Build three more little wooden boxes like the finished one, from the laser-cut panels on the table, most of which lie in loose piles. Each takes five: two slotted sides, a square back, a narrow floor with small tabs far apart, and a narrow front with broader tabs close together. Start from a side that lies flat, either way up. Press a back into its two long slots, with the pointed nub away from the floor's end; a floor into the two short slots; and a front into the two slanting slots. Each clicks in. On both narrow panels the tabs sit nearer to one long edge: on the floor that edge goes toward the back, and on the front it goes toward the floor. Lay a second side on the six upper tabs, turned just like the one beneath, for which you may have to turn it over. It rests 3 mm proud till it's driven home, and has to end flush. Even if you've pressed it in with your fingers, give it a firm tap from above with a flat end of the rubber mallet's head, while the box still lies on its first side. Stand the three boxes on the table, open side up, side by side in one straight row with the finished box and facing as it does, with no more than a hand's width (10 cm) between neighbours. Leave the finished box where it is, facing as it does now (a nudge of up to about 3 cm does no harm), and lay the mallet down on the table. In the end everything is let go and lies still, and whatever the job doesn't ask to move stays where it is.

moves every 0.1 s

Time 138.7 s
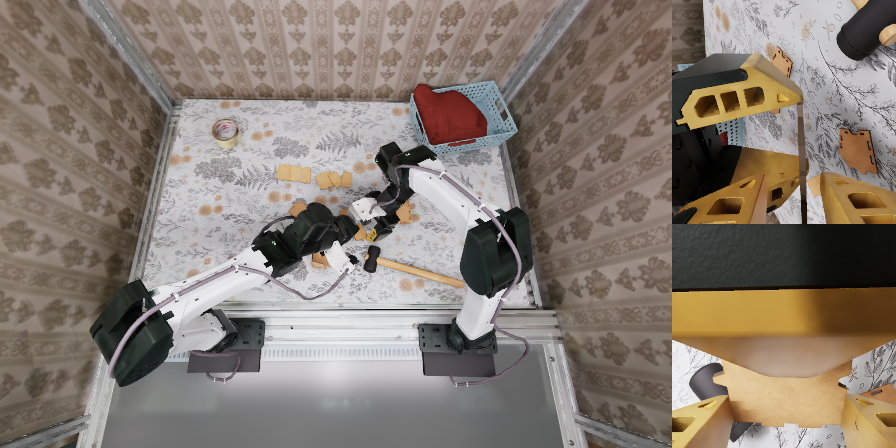C571 R520684310447576462448507585052 L516677309568562538446578470027

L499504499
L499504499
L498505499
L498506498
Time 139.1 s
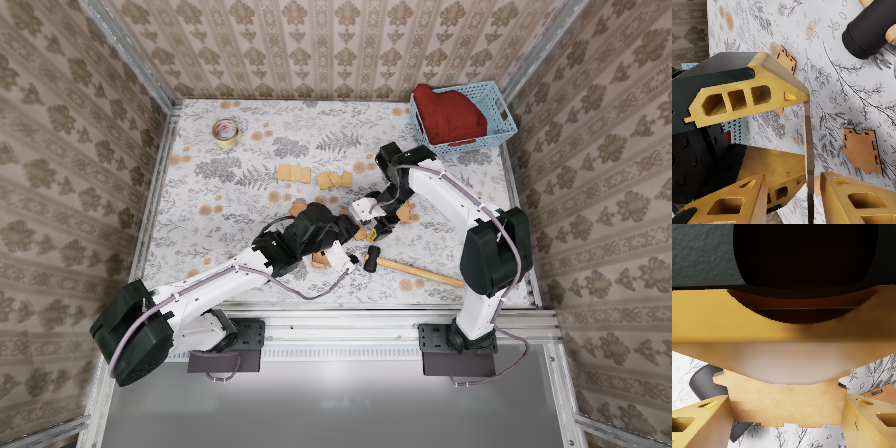C571 R520684310447576462448507585052 L516677309569561539446579471027

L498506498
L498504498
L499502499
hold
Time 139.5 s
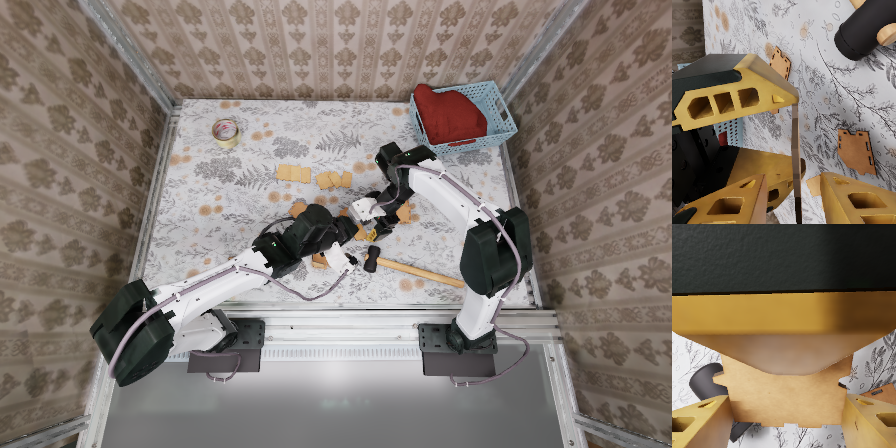C571 R520684310447576462448507585052 L515678308568562539446579470027

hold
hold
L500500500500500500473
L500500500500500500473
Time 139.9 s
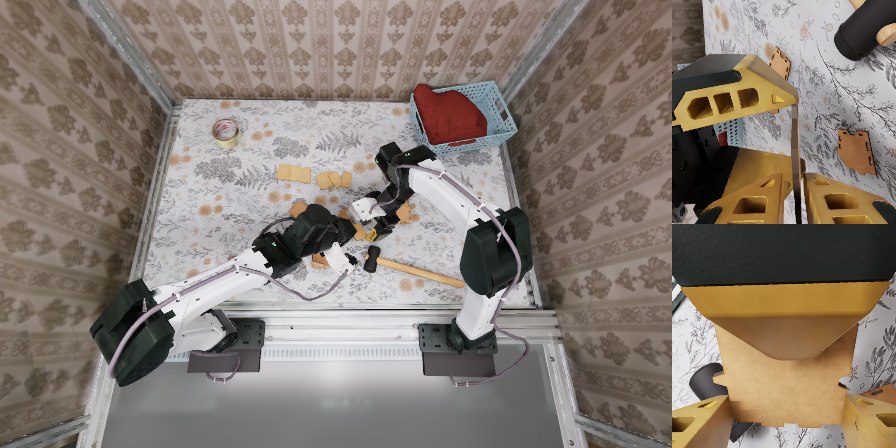C571 R520684310447576462448507585052 L515678308568562539446578470006

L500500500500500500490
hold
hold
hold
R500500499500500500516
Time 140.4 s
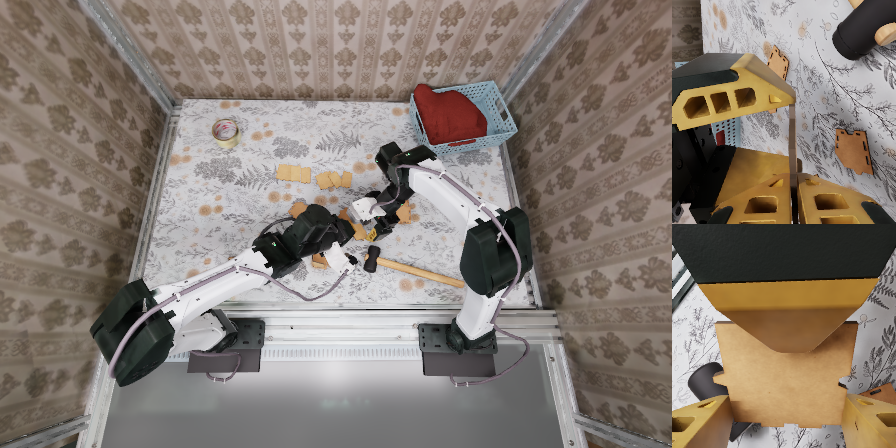C571 R520684310447576462448506585052 L515678308568562539446578469003

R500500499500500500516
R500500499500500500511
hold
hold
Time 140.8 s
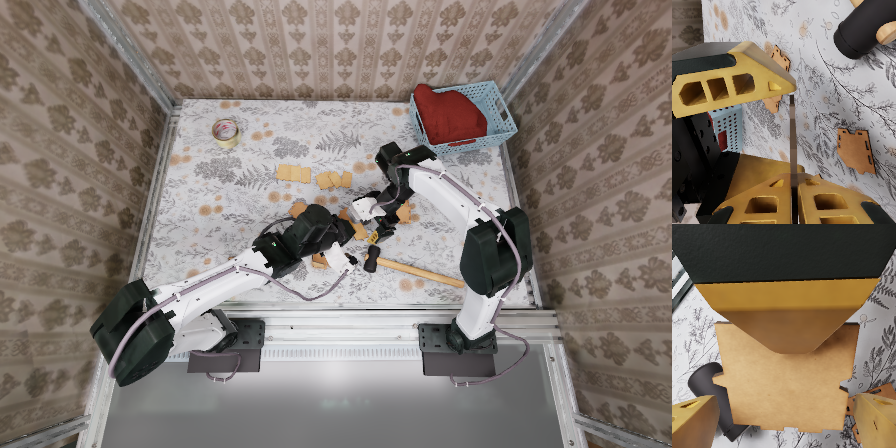C571 R520684310447576462448506585066 L515678309568562539446579470002

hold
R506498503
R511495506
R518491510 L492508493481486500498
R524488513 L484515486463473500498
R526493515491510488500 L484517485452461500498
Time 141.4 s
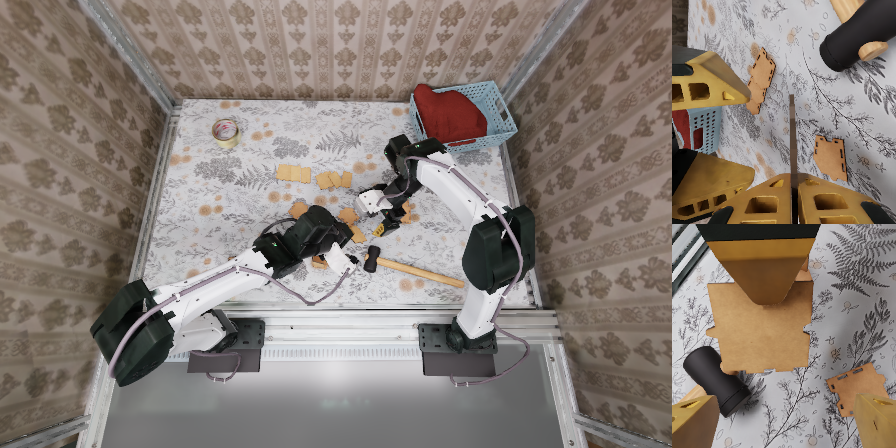C571 R524682315445576465450504586066 L514680307566566536449574457002

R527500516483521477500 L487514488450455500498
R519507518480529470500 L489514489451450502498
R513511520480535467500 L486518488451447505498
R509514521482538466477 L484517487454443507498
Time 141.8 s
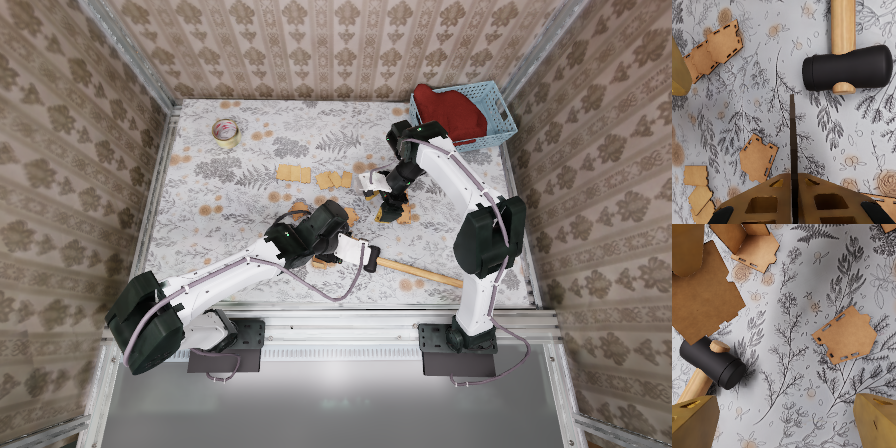C571 R528682325454583468478524595061 L514684303552581525483539410002

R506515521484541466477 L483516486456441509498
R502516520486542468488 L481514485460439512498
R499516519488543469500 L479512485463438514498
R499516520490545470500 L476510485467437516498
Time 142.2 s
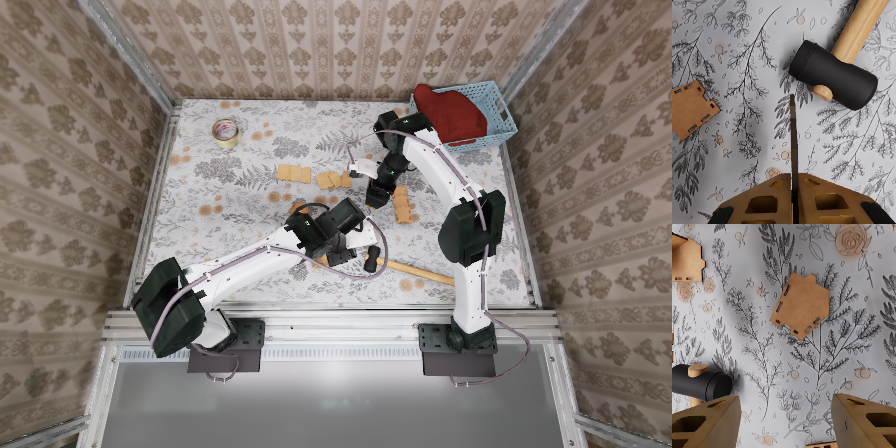C571 R527686333465590474517534593044 L513687301538591516527506404002

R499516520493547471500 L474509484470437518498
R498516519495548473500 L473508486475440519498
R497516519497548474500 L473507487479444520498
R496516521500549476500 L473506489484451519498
